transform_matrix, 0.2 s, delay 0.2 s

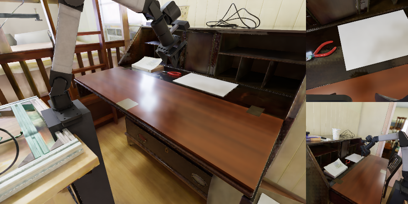R 462 -116 114, 58 -7 -81, -22 -97 -7, 74. Camera -76 -588 303, 59 65 -49, 73 -68 -2
matrix: 0.782 -0.216 0.584 0.462 -0.217 -0.974 -0.071 -0.116 0.584 -0.071 -0.808 0.114; gripper: 0.074

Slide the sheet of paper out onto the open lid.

matrix: 0.801 -0.225 0.554 0.523 -0.189 -0.974 -0.122 -0.199 0.568 -0.007 -0.823 0.089
